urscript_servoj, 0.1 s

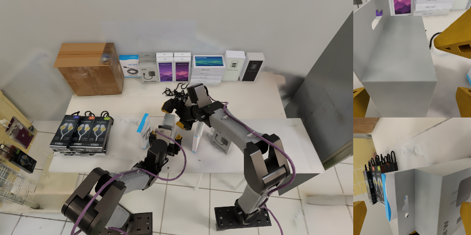R joints 23 100 75 -24 -30 60, 384 25 173, 33 69 -65, -27 -59 -76, 88. L joints -37 84 22 41 -16 -7, 331 44 109, 89 -30 -35, -32 -95 2, 80. Camera -85 29 895, 54 -3 -84, -7 -100 -1
servoj([0.4073, 1.7369, 1.3119, -0.4250, -0.5268, 1.0449]) # right
rq_move(13) # right
servoj([-0.6375, 1.4669, 0.3850, 0.7074, -0.2875, -0.1283]) # left
rq_move(35) # left

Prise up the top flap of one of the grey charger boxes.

servoj([0.4180, 1.7396, 1.3299, -0.4299, -0.5089, 1.0530]) # right
rq_move(10) # right
servoj([-0.6253, 1.4686, 0.3819, 0.7204, -0.2873, -0.1227]) # left
rq_move(79) # left
